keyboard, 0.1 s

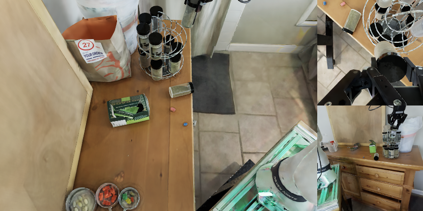R 110 515 625, -19 96 -21, -64 4 77, 45. Camera 794, 0 89 46, 100 0 0

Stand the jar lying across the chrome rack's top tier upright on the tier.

> a5 f2 i1 e1 l1 x41
